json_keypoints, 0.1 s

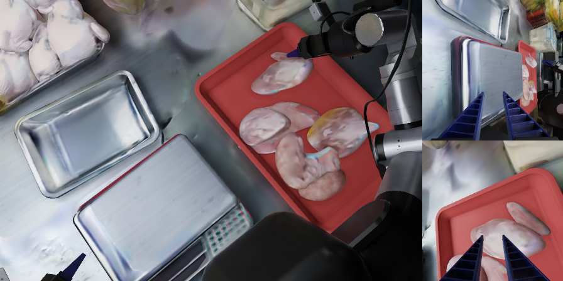R 453 -502 134, 59 21 -78, -19 -90 -39, 32. L 325 230 212, 43 -68 -60, 2 -66 76, 32. Camera 141 23 1026, 26 -20 -94, -61 -79 0
{"right": {"points": [381.6, -527.5, 227.2, 457.6, -478.8, 144.0, 447.5, -525.4, 123.7]}, "left": {"points": [272.7, 311.4, 283.7, 325.1, 213.3, 231.7, 324.1, 247.3, 192.5]}}

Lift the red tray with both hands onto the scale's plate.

{"right": {"points": [339.4, -580.7, 227.0, 412.0, -532.0, 140.7, 403.0, -579.9, 121.9]}, "left": {"points": [272.7, 311.4, 283.8, 325.1, 213.1, 232.0, 324.1, 247.5, 192.3]}}
